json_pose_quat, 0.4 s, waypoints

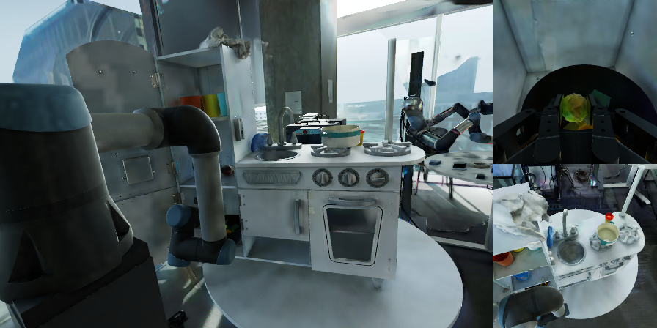R 591 310 166, 84 17 -52, 19 -98 0, 28. Camera -83 -371 646, 77 59 -24, 58 -81 -10
{"arm": {"position": [0.591, 0.310, 0.166], "rotation": [0.048, -0.867, -0.085, -0.489], "gripper": 0.028}}

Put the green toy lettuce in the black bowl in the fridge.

{"arm": {"position": [0.611, 0.311, 0.155], "rotation": [0.046, -0.882, -0.089, -0.461], "gripper": 0.004}}
